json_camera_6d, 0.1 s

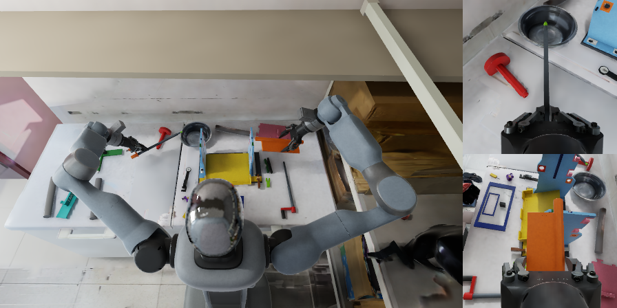R 226 -44 1095, -46 40 79, -4 -90 43, 69. L -462 -27 1314, 45 24 86, 55 68 -48, 10. Camera 1177, -1 -56 -83
{"right": {"position": [0.226, -0.044, 1.095], "rotation": [-0.887, -0.168, -0.429, -0.040, -0.900, 0.435], "gripper": 0.069}, "left": {"position": [-0.462, -0.027, 1.314], "rotation": [0.700, -0.692, -0.179, 0.552, 0.682, -0.480], "gripper": 0.010}}

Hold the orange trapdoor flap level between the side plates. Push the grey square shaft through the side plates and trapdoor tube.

{"right": {"position": [0.197, -0.029, 1.079], "rotation": [-0.887, -0.173, -0.427, -0.038, -0.896, 0.443], "gripper": 0.028}, "left": {"position": [-0.450, -0.032, 1.313], "rotation": [0.750, -0.624, -0.220, 0.462, 0.732, -0.500], "gripper": 0.000}}
